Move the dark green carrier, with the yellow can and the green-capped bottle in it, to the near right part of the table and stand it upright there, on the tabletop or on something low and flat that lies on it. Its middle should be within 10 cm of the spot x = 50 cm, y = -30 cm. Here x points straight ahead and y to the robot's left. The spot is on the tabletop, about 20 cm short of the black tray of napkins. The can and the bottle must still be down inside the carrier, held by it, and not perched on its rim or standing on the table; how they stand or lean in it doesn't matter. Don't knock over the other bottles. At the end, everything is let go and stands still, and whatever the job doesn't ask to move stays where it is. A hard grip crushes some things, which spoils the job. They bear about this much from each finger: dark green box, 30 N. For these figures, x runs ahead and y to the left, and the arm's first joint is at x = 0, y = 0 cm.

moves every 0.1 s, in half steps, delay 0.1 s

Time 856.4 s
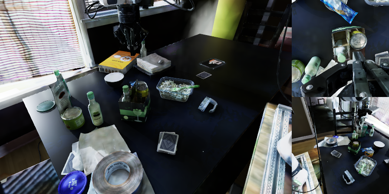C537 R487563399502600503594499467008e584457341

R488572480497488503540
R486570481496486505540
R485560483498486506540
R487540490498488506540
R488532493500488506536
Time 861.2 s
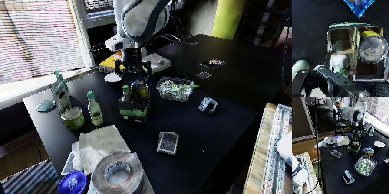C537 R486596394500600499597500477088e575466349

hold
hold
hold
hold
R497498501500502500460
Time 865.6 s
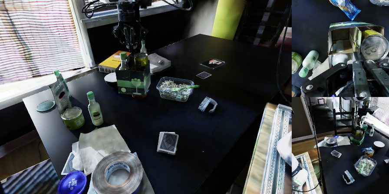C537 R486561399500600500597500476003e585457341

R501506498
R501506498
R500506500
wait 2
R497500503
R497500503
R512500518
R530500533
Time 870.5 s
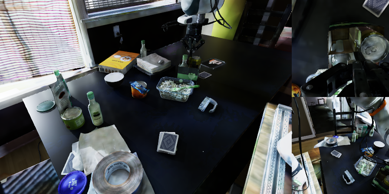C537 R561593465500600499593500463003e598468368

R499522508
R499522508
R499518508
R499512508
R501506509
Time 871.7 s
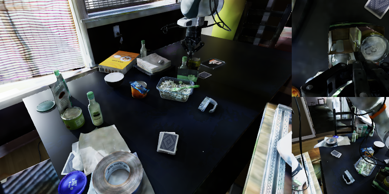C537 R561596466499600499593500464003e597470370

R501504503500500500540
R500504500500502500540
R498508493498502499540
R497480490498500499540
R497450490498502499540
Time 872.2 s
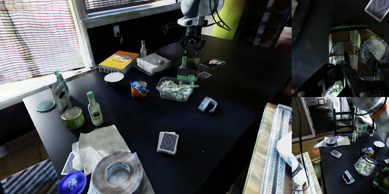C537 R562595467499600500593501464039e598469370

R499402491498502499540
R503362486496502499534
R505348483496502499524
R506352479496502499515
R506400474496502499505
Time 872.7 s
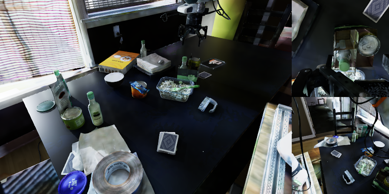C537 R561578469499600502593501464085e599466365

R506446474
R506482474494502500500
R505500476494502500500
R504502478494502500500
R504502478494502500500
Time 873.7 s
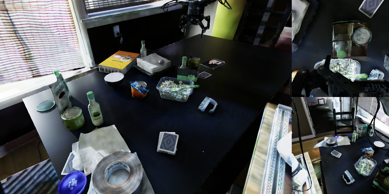C537 R561569467500600499593500464087e600462361

R503494497
R501496498
hold
hold
hold
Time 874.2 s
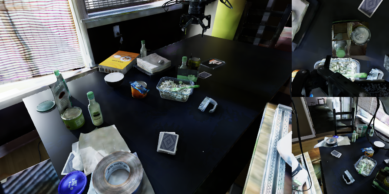C537 R561568466499600499593500464087e601462360

hold
hold
hold
hold
hold
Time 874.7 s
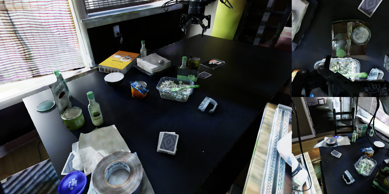C537 R561568466499600499593500464087e601461360

hold
hold
hold
hold
hold
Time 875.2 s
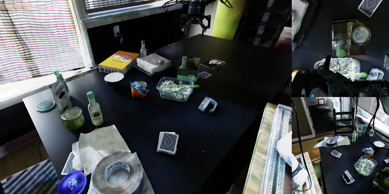C537 R561568466499600499593500464087e601461360

hold
hold
hold
hold
hold
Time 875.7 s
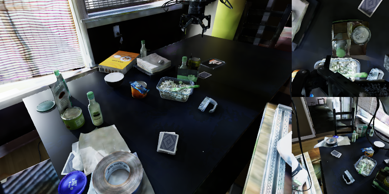C537 R561568466499600499593500464087e601461360

done
